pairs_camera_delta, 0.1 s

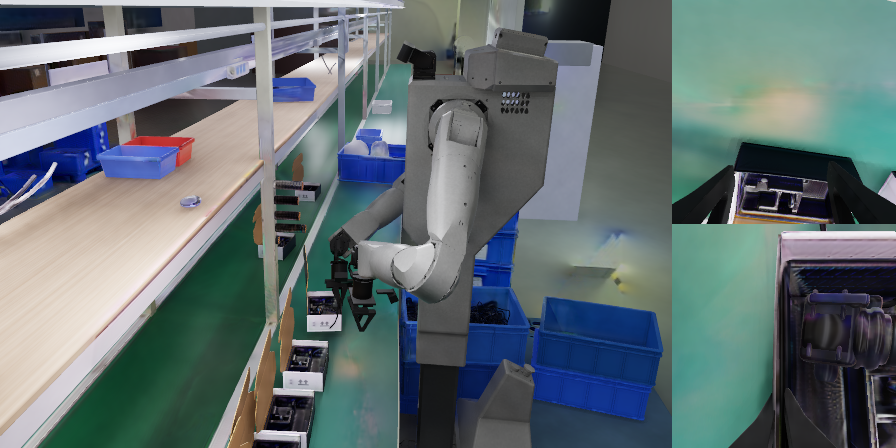R 14 282 2019, 2 97 -25, -100 1 -4, 4. L 70 290 1731, -5 94 33, 11 34 -94, 57. Camera 1019, 0 -94 -34

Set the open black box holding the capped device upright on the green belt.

R: position x=-1 y=-22 z=+46 rotation rx=-0.5 ry=+2.3 rz=+0.8 grip=-3 | L: rotation rx=+0.0 ry=-0.1 rz=+0.0 grip=+1
